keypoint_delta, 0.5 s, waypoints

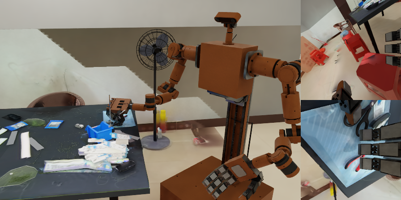R -239 833 1810, 24 94 23, 33 15 -93, 31, tips -134 -57 127, -130 -91 126, -107 -119 124, -86 -145 112. L 392 868 1045, -51 26 -82, -84 3 54, 121, tips -131 38 143, -216 178 107, -191 209 105, -161 232 94. Base. Camera 857, 0 34 94, 100 0 0

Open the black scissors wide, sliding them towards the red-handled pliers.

R504501484526478539531495488t502506506i474479503m472475506r474475505 Li501500501r500500500 B500500500
